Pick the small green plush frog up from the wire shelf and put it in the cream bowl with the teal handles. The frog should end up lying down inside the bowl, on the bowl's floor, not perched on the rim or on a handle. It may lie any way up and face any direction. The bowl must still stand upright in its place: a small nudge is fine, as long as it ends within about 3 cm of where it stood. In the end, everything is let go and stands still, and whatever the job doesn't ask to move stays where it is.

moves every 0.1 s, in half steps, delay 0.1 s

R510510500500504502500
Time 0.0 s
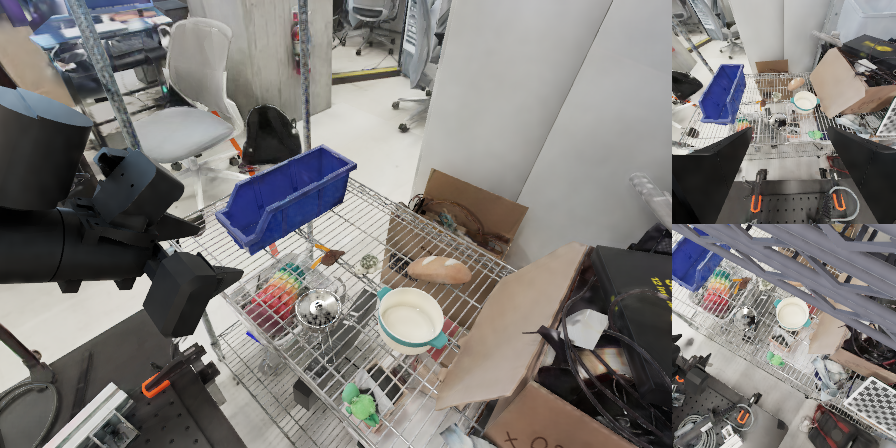C543 R469574316555562556571501430087

R520520497501508504500
R540546495499518513500
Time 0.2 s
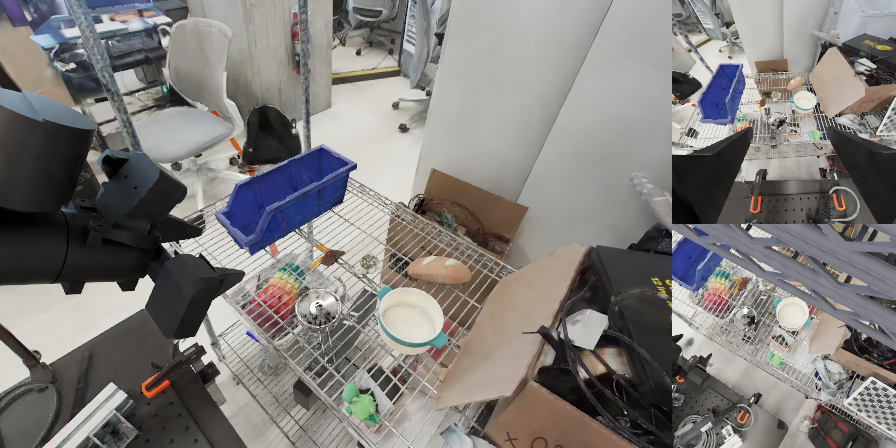C543 R471576316555563555570502428086

R556562493499528521500
R572580492499544531495
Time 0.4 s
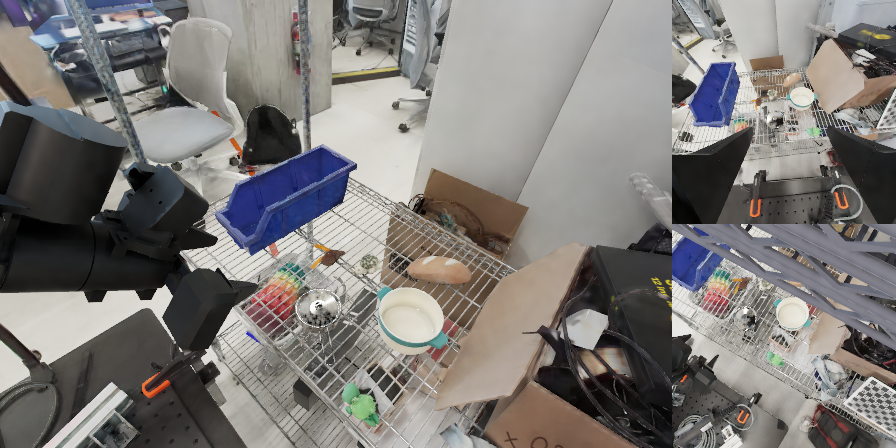C543 R474581315556566551565504424086

R578586490500552535495
R575586489500556537495
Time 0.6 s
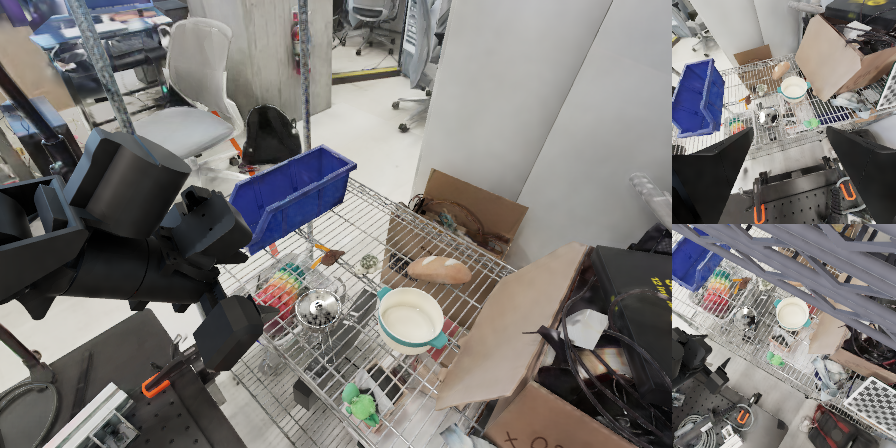C543 R482589314555572541551510414081

R569580488501558539500
R563580490499558539500
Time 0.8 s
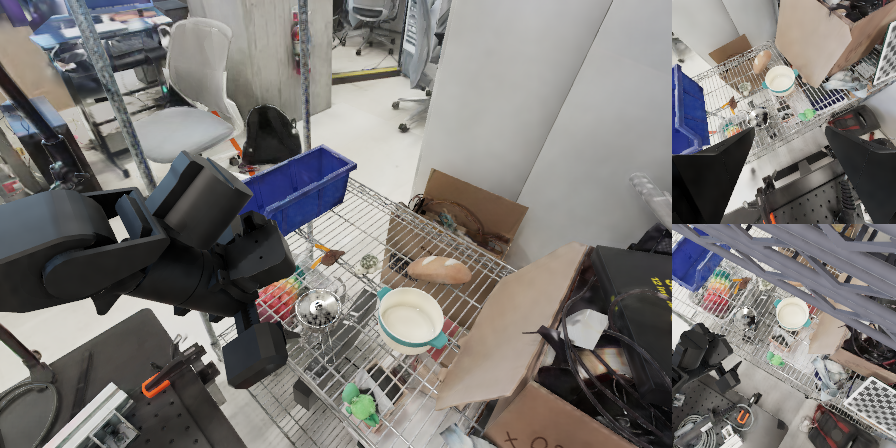C543 R489598313553579530531515406079

R561580490499558539500
R559582491499556539500
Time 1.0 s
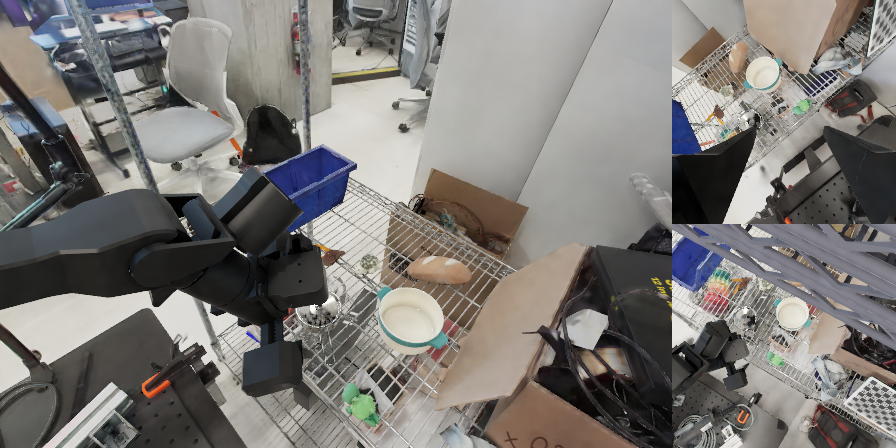C543 R496609312544588516504516401078

R557582491501556539500
R555592491499558539496
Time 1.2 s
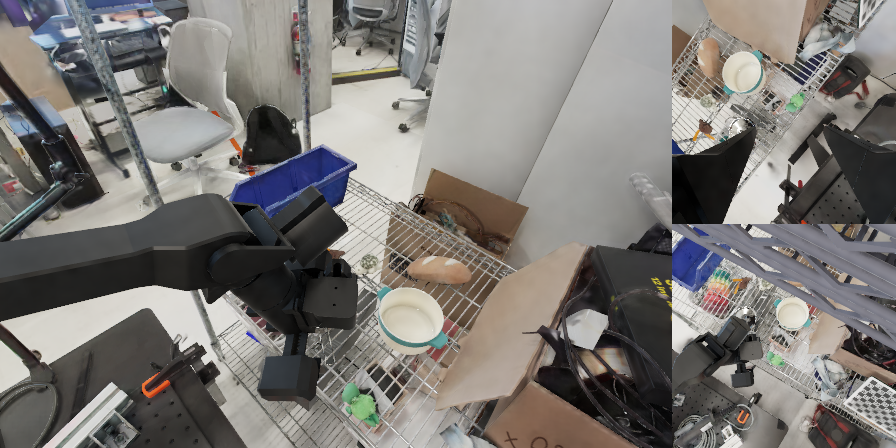C543 R501615311537592509487515402078

R556598493498558537495
R550604493499550533495
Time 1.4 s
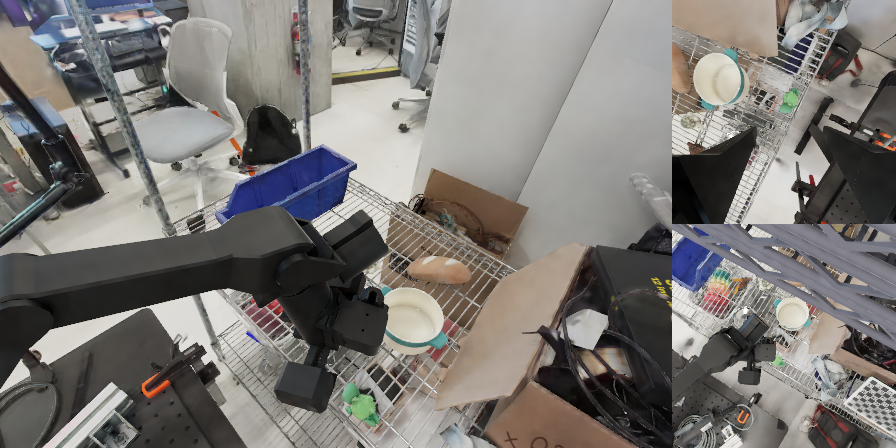C543 R506625310526597502466511407073

R544602494500542529500
R532588497500528518500
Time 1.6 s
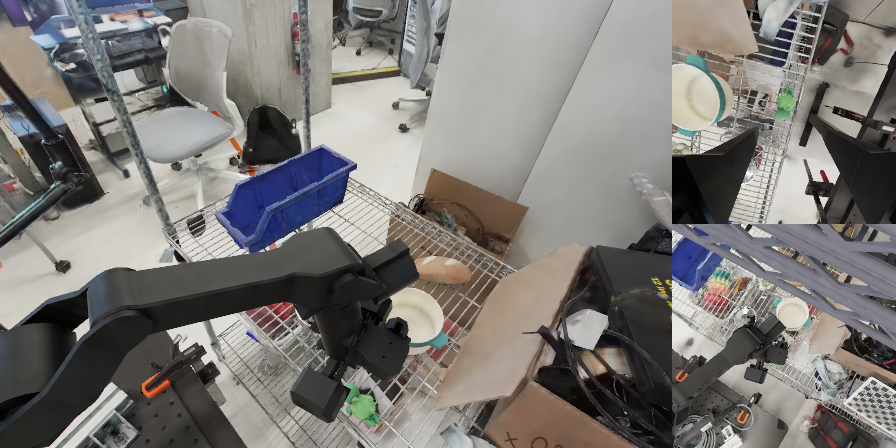C543 R512638308512599497447504415072

R520572499500516510500
R512548499
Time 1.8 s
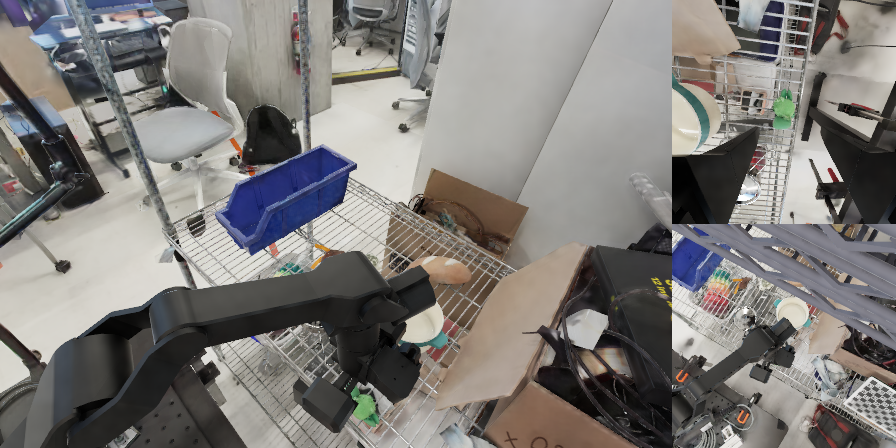C543 R513646308508600496441501419071

R508532498
R504514499
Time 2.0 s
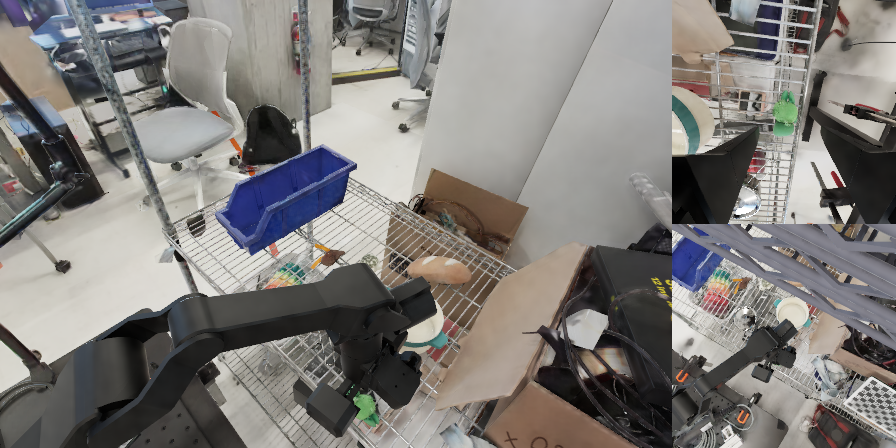C543 R514649308507600496441501419071

R502504502
hold
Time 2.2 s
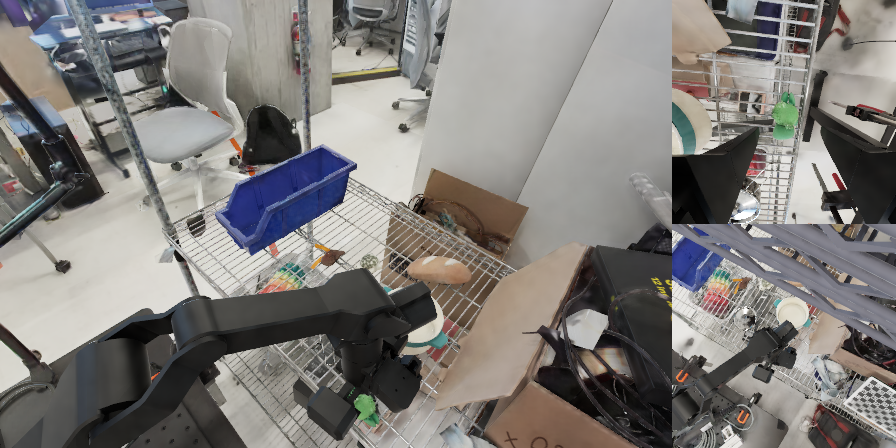C543 R514650308507600496441501420071

hold
hold
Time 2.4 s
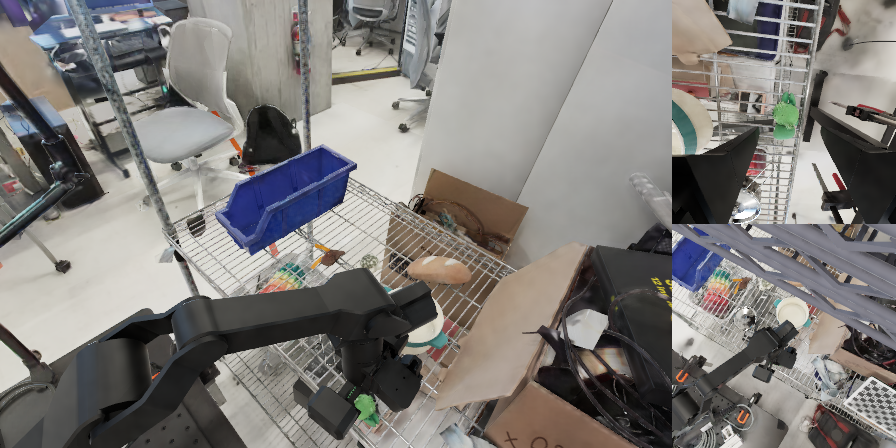C543 R514650308507600496441502420071

hold
R504516501
R507536503500498500500
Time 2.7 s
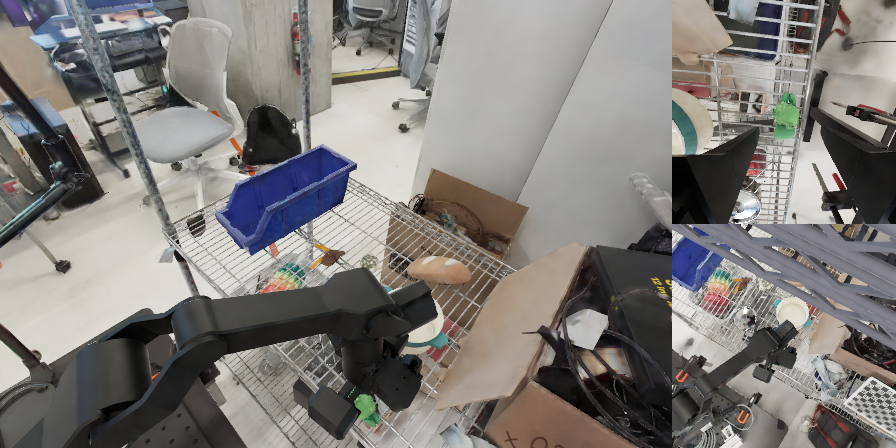C543 R514650308508600496441502420071

R506550501500498500491
R506554501500498500491
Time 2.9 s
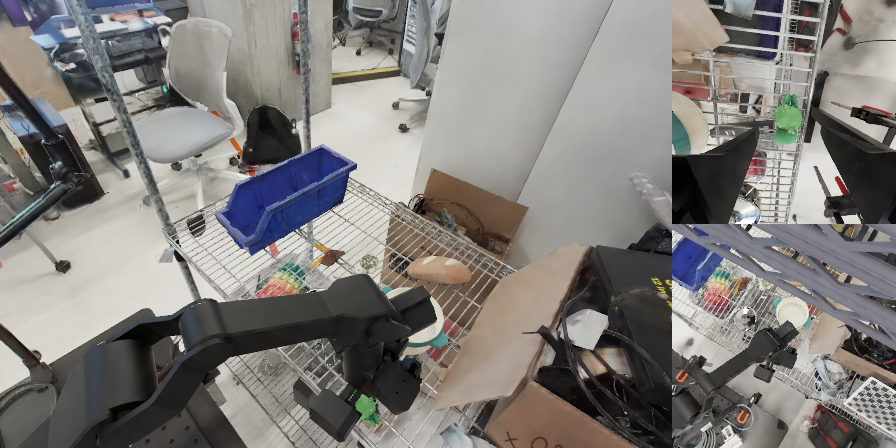C543 R515654308508600496441502419067

R506542499
R504526499
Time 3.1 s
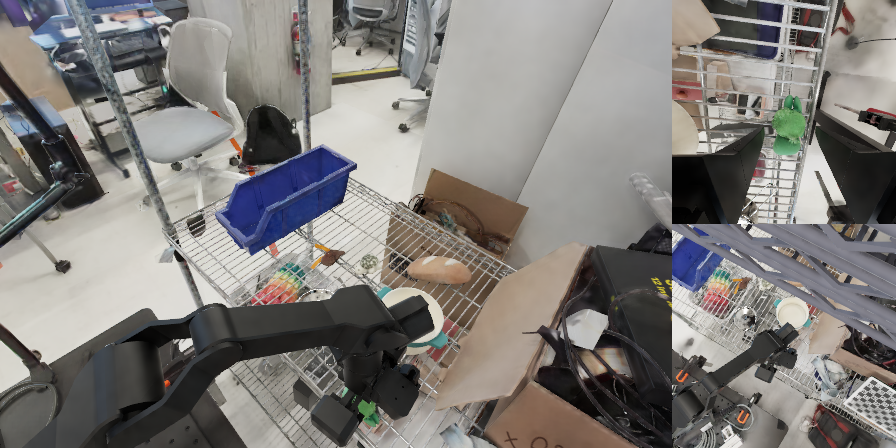C543 R515661308508600496441502419064

R502512500500500500460
R500508498500500500460
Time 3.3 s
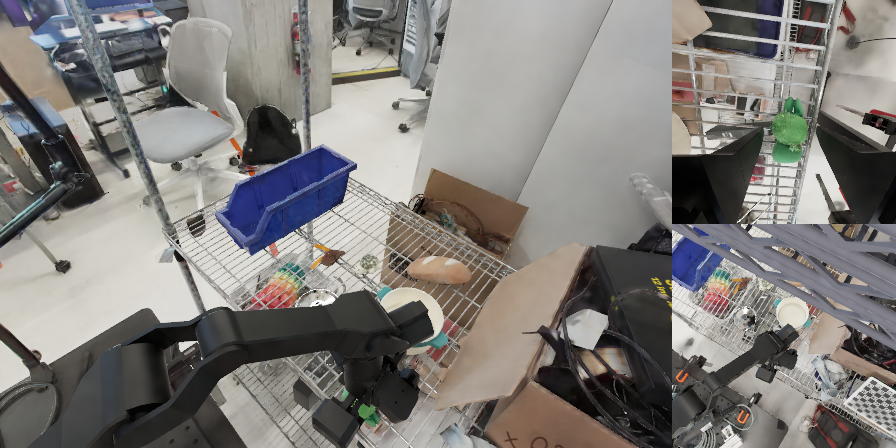C543 R515661308508600496441502419054

R500504500500500500460
R500502500500500500472
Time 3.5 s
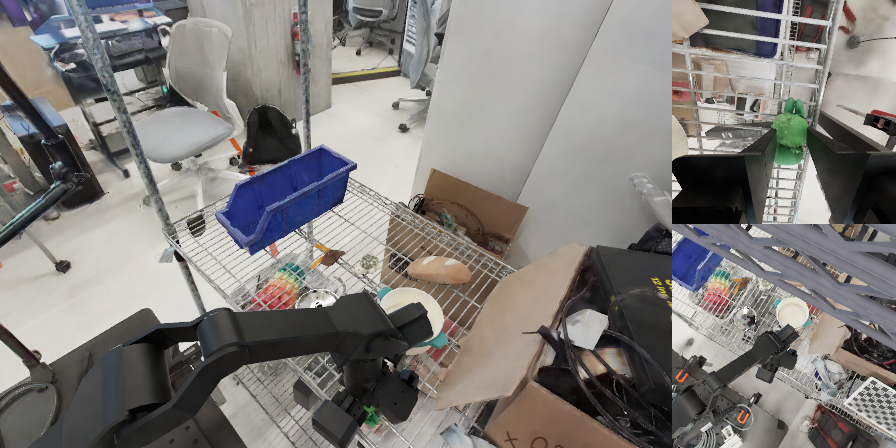C543 R515662308508600497441502419028

R500500500500500500473
R500500500500500500473
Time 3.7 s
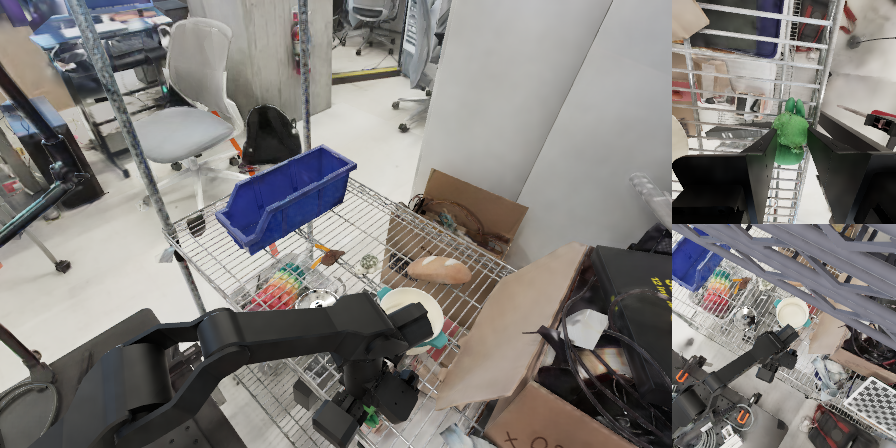C543 R515662308508600497441502419028

R500502500500500500473
hold
R498484498
R498468498
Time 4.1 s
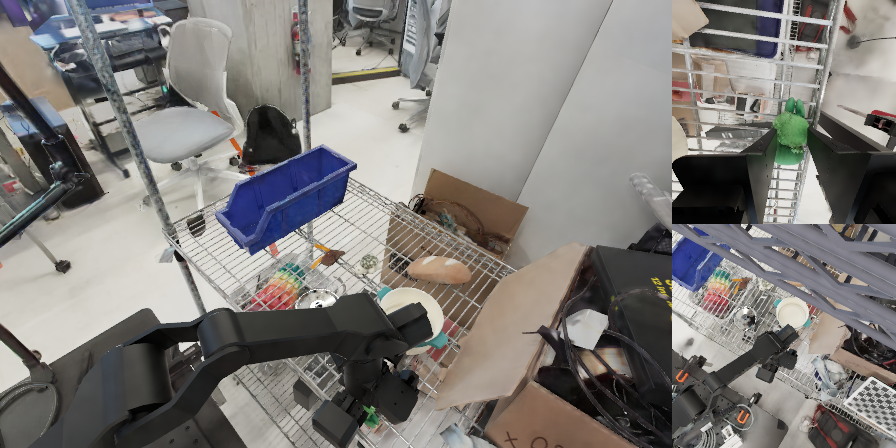C543 R515662308508600497441502419028

R505434511500482490490
R512408524499466480490
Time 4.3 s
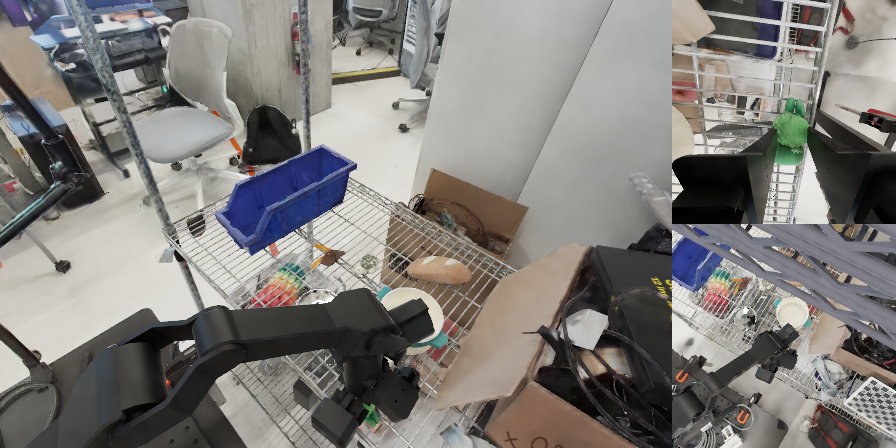C543 R515657308509600497444502417028

R520408545497448470490
R531420556498440464490
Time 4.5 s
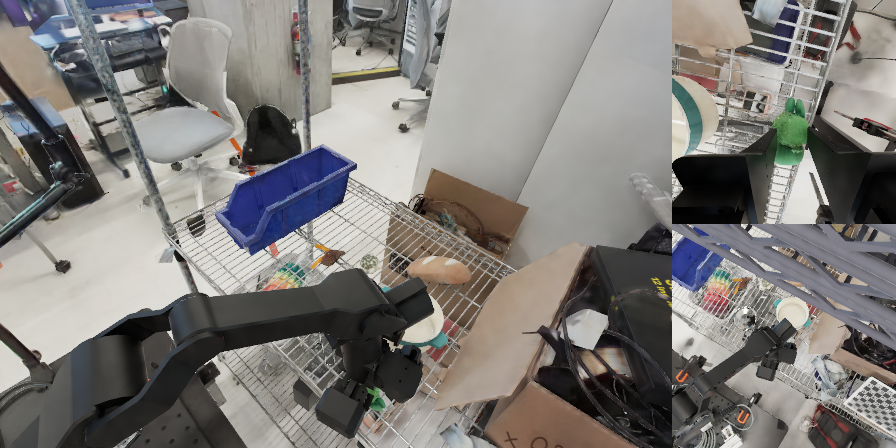C543 R518647312519598499459507409028

R537440563497436462490
R542452566497436462490
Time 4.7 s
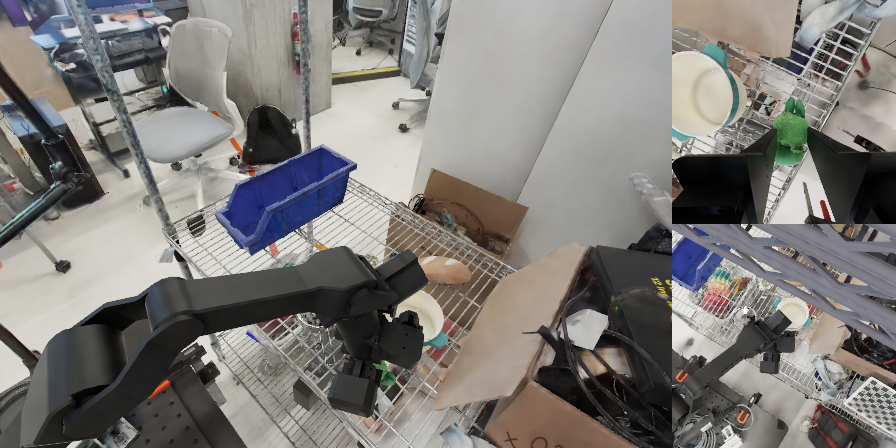C543 R521640319531595505483511402028

R545466570496436464490
R543474572496436464490
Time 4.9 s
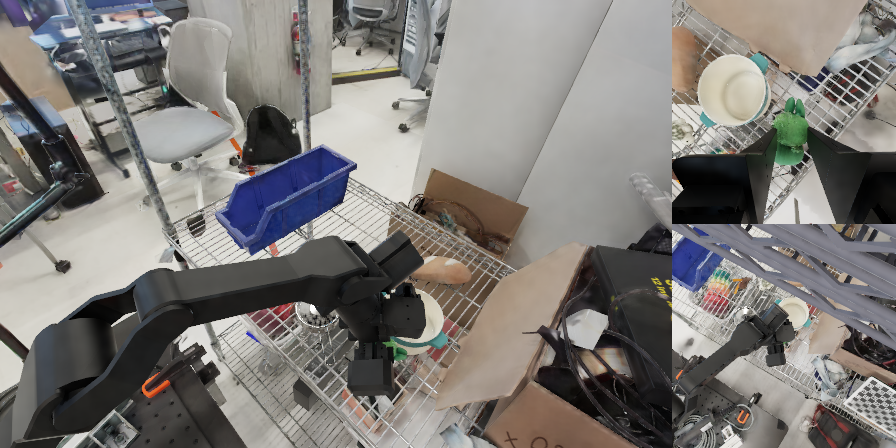C543 R525638324539592510501511401028

R546482576498438464490
R547492580498440466490
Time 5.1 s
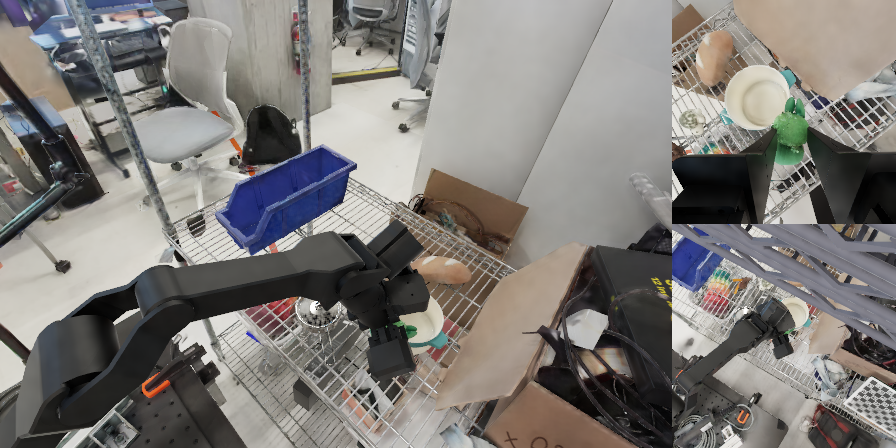C543 R529636331546587519524509403028

R543504572498452472490
R539510565499460476490
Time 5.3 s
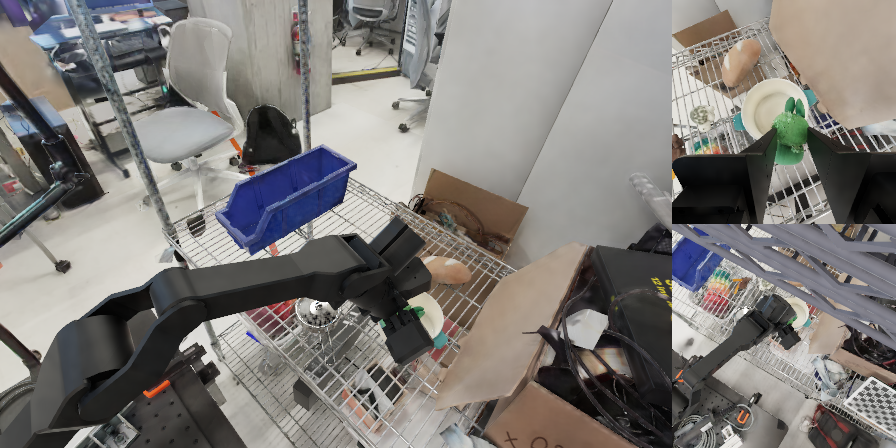C543 R534636339550582529544505410028

R527514545501476485490
R517514531500486492490
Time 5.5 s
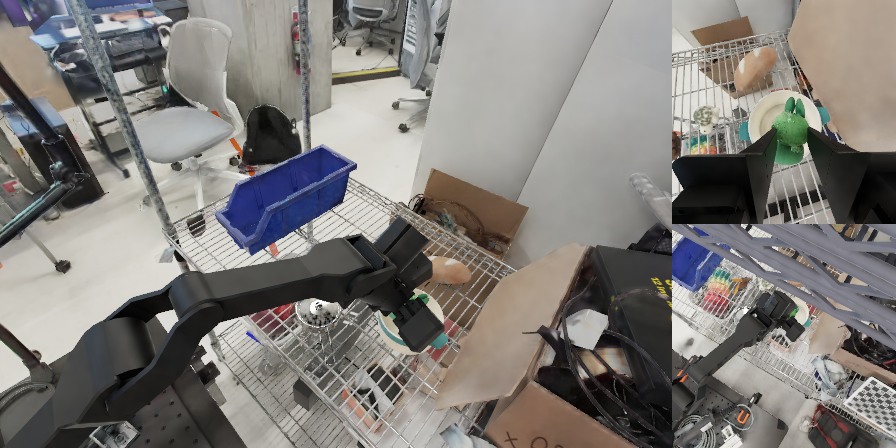C543 R537638345551578535555502416028

R507506515501494496490
R504500507
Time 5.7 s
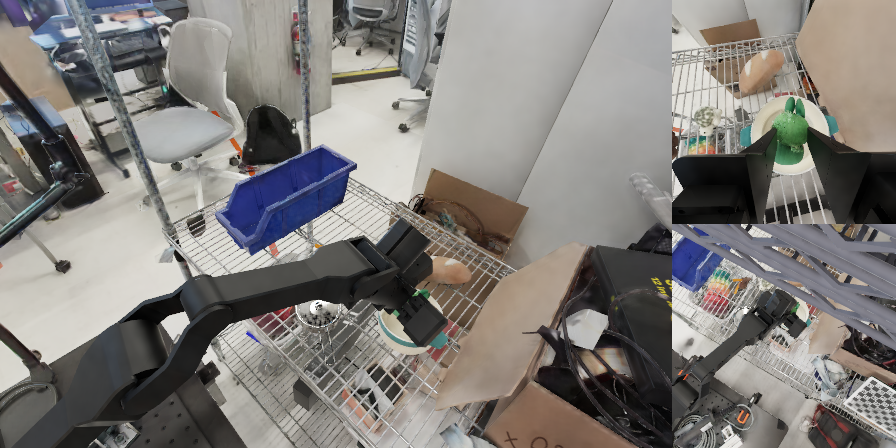C543 R539639347552577537558501418028

hold
hold
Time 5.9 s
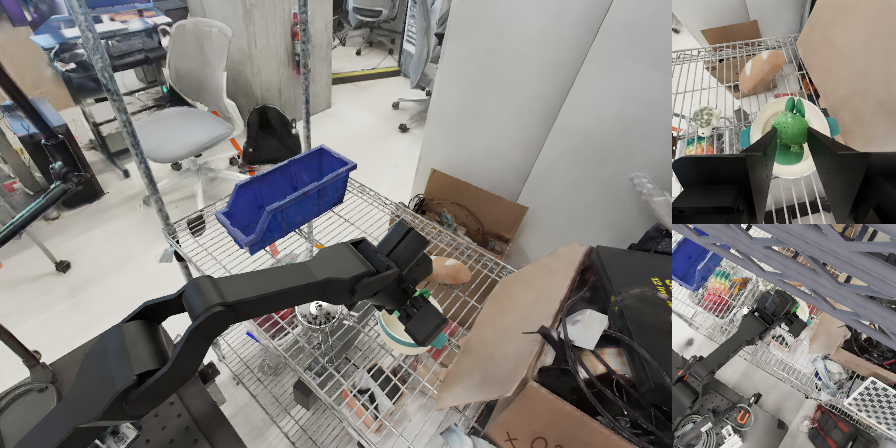C543 R539640347552577538558501419028

hold
R505508503
R511518504
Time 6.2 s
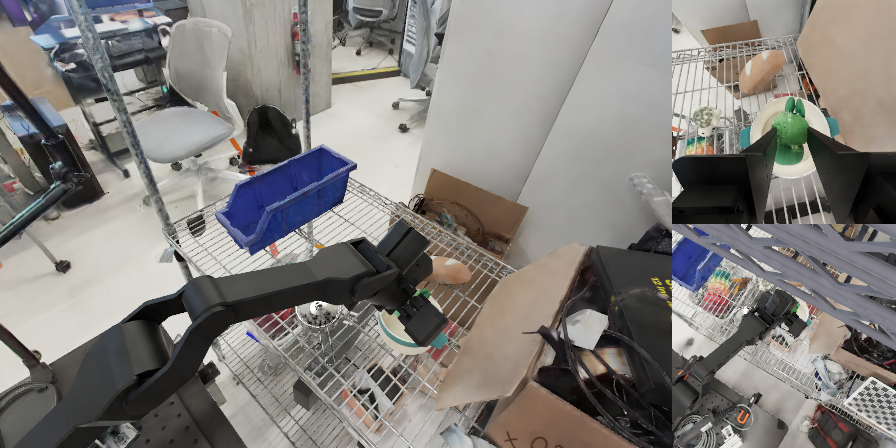C543 R539640348552576538558501419028

R514542507
R518560506
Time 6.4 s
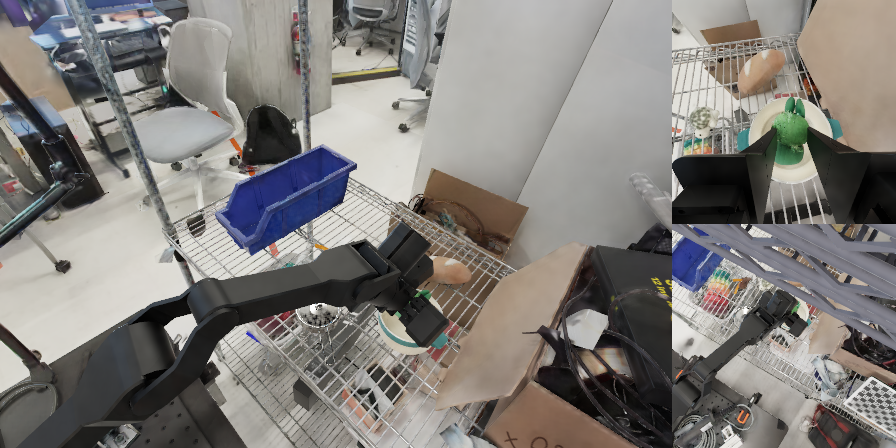C543 R541643348552576538559501419028

R512556506498502502490
R506544501
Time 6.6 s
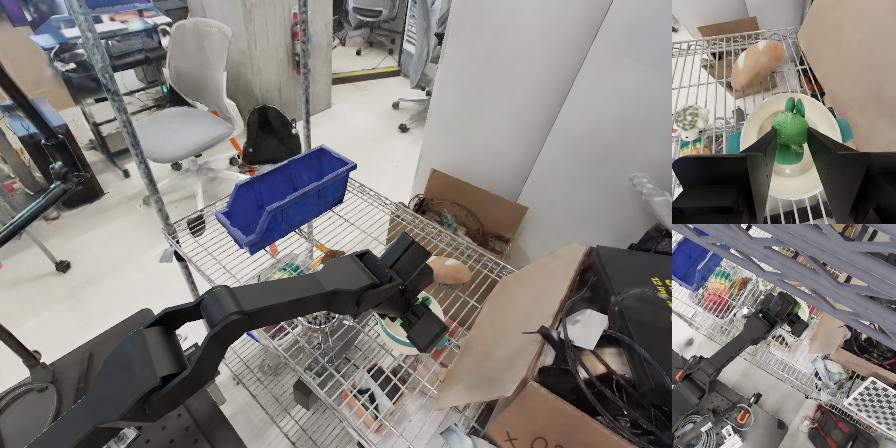C543 R541649349552577538558501419028

R502526502
R502520500
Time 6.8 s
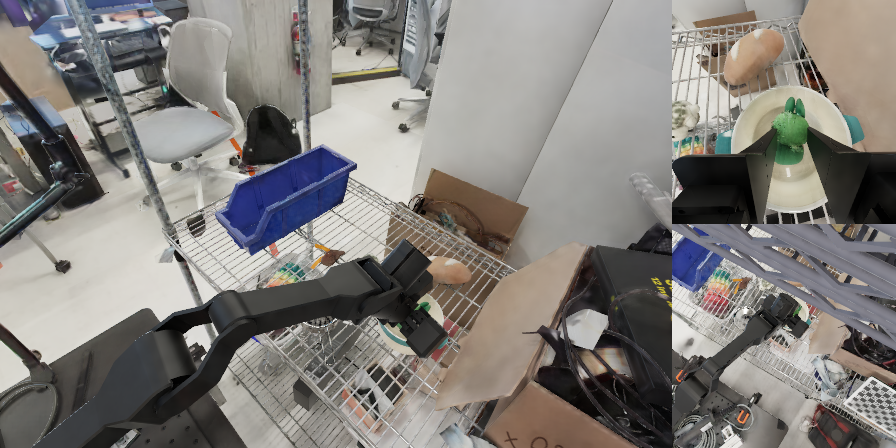C543 R542652349551577537558501419028

R500512500
hold
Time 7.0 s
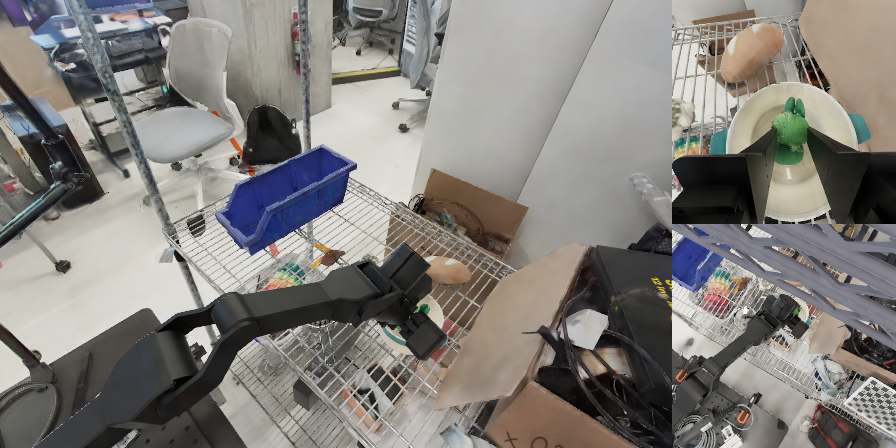C543 R542654349551577537558501419028

hold
hold
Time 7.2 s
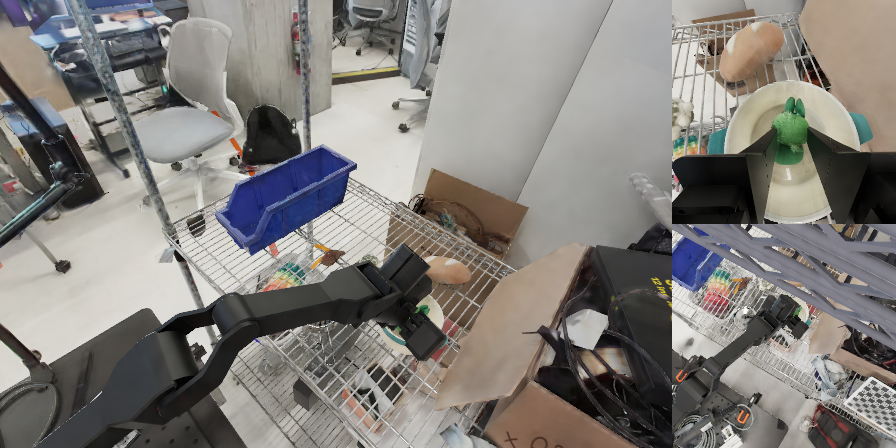C543 R542654349551577537558501419028

R500500500500500500517
R500498498500500500517
R500494500500500500516
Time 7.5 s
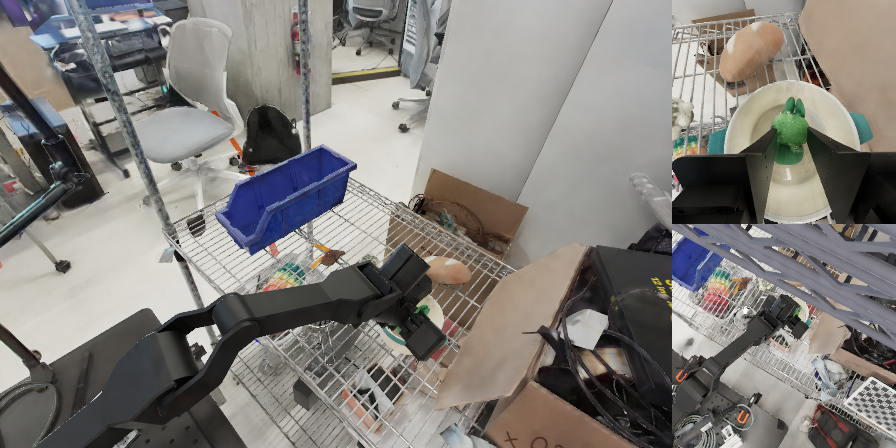C543 R542654349551577537558501419037

R500496500
R497480497
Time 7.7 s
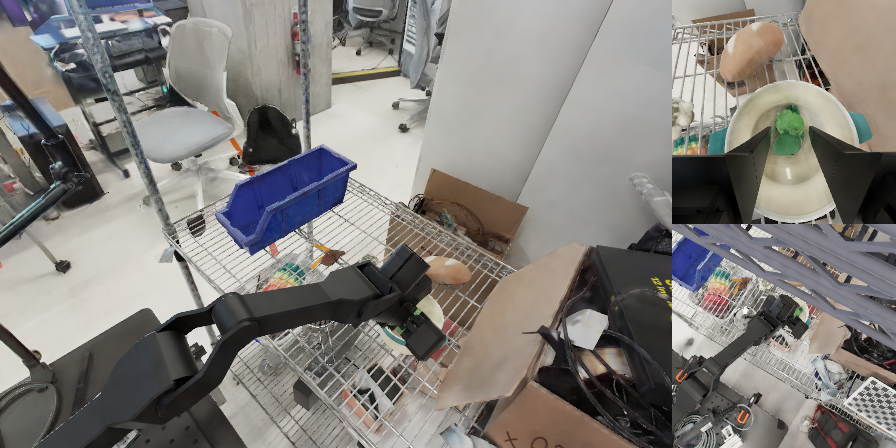C543 R542653349551577537558501419042

R493468495
R476440487500500500524
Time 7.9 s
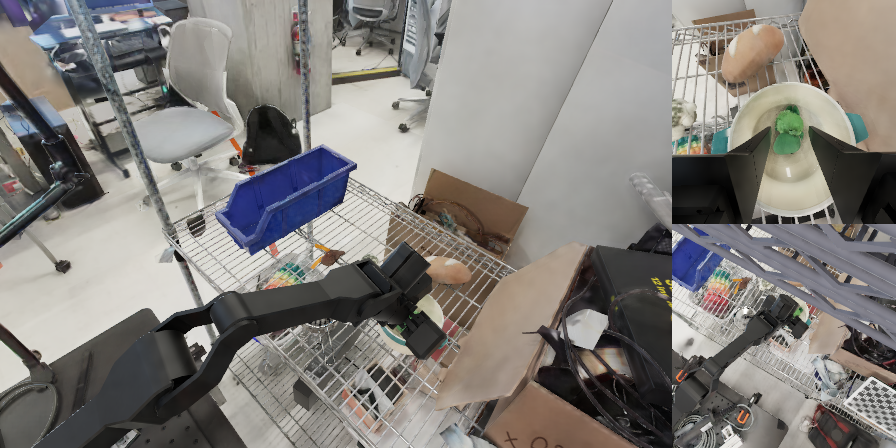C543 R541652348551577537558501419043

R466418475500500498524
R458420471500500498525
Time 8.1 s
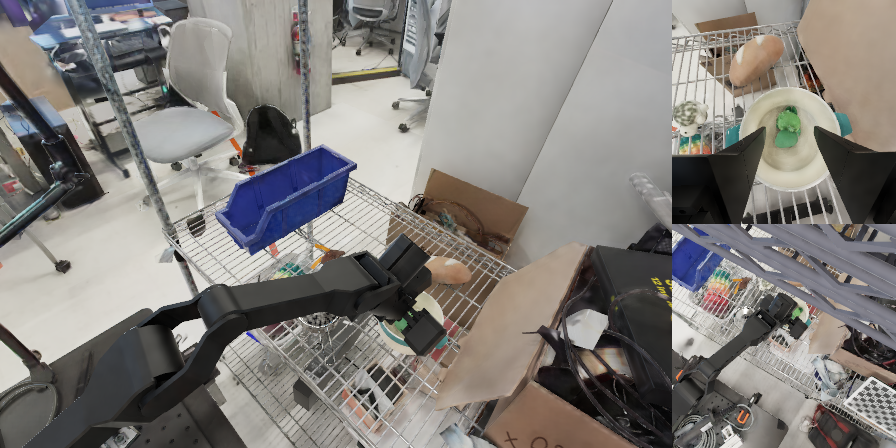C543 R538643346551577537558501419071

R458434471500498500510
R470458478500500502506
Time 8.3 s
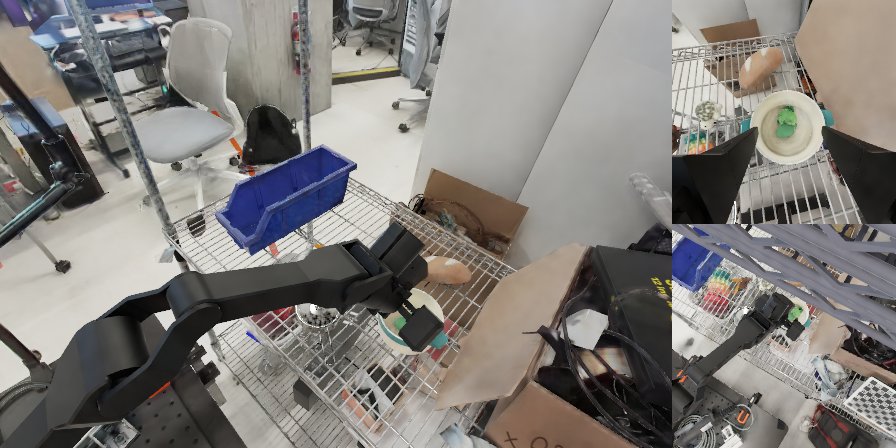C543 R534635343552577537558500418083

R480472486
R488490494
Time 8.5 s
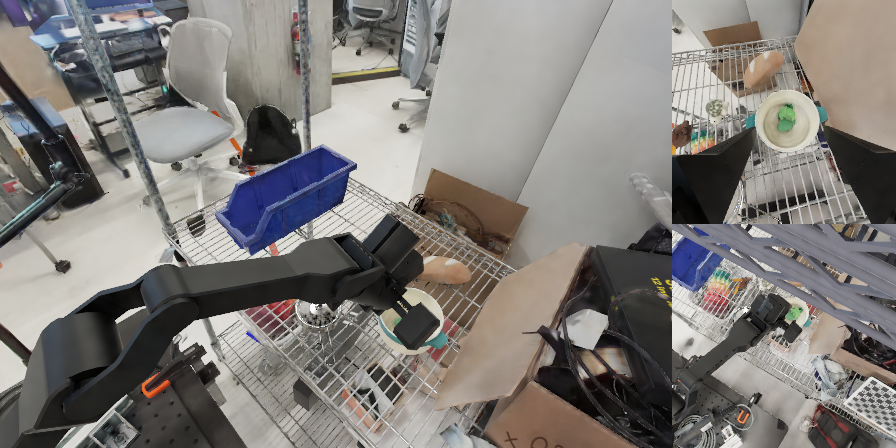C543 R533632342552577537558501419078

R495496497
hold
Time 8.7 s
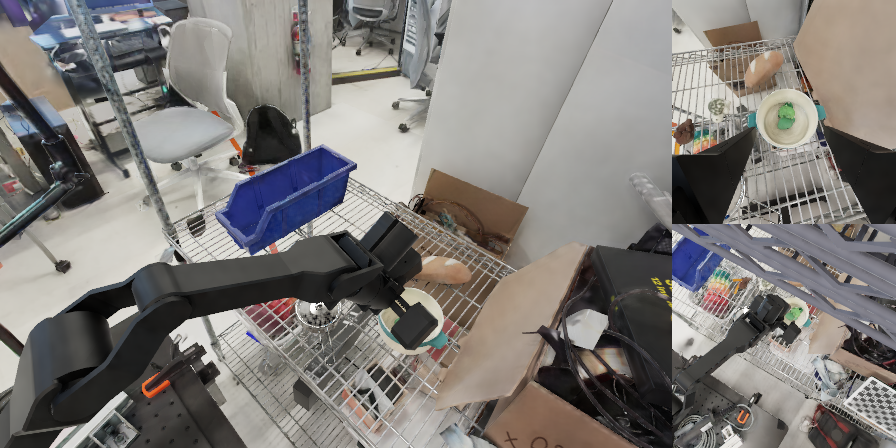C543 R532632341551577537558501419078

hold
hold
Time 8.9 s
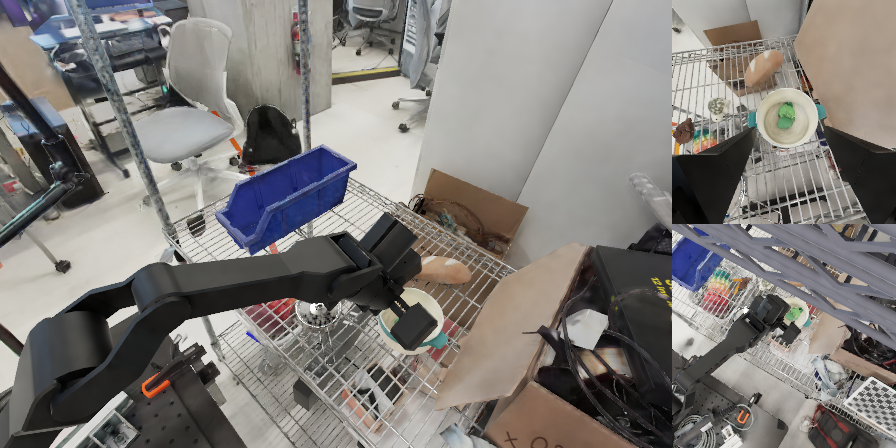C543 R532632341551577537558501419078

hold
hold
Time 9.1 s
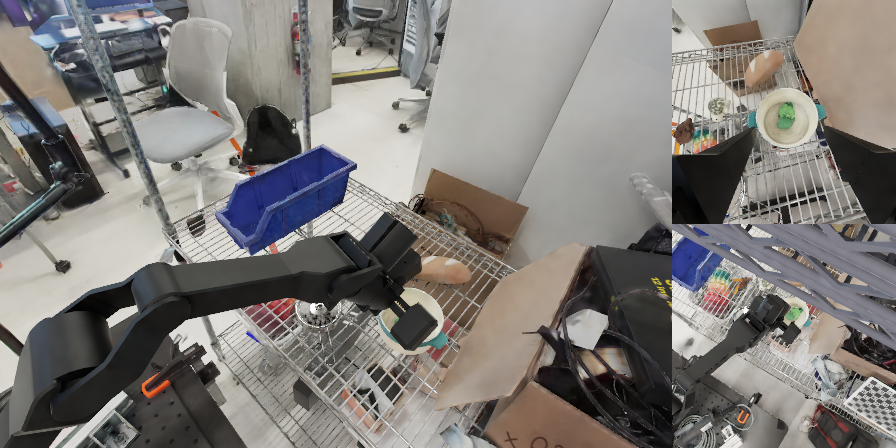C543 R532632341551577537558501419078

hold
hold
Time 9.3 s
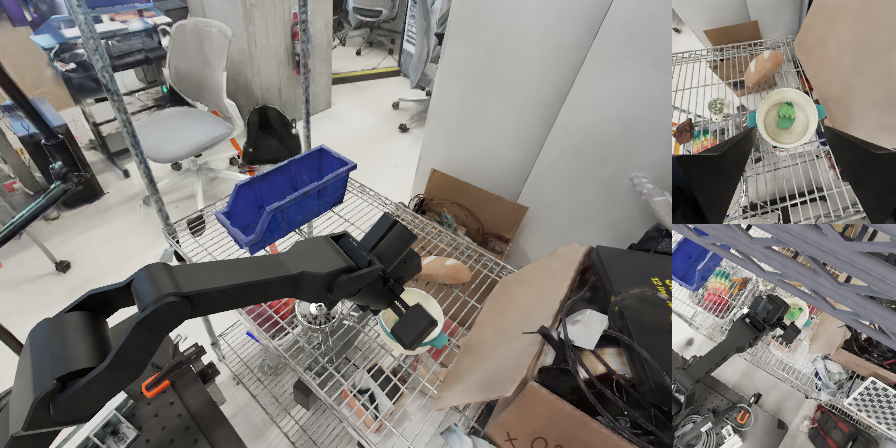C543 R532632341551577537558501419078

hold
hold
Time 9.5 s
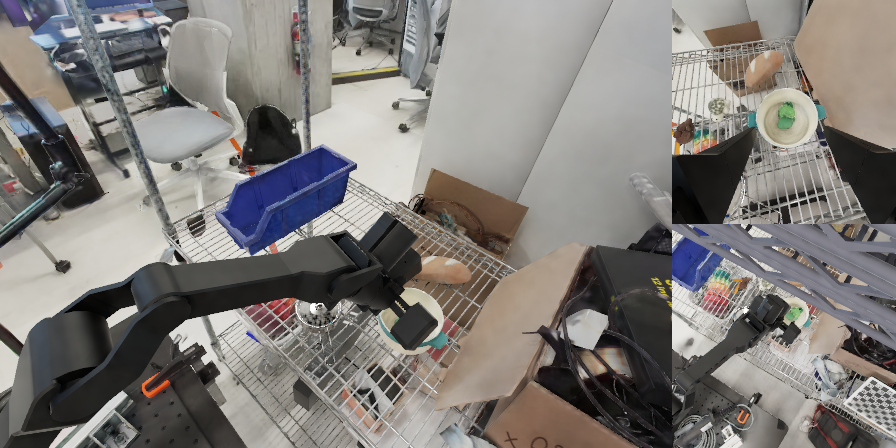C543 R532632341551577537558501419078

hold
hold
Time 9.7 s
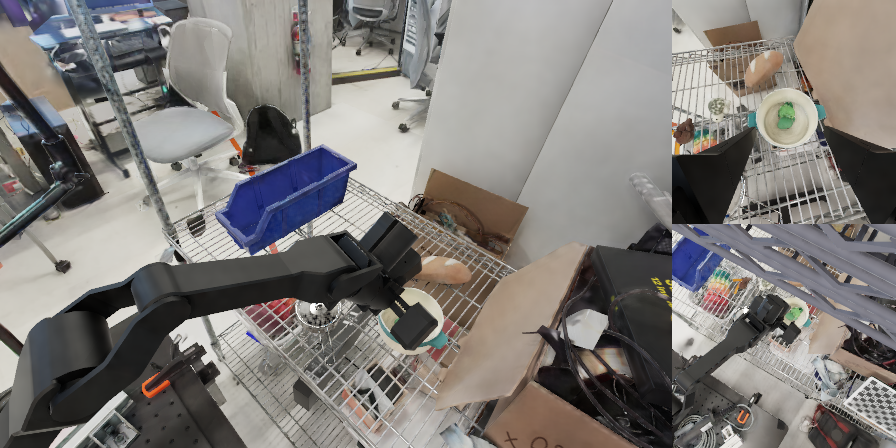C543 R532632341551577537558501419078

hold
hold
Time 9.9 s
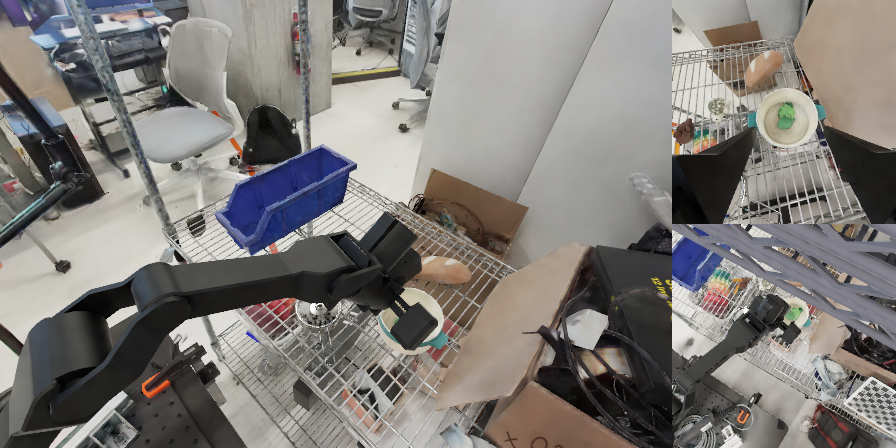C543 R532632341552577537558501419078

done
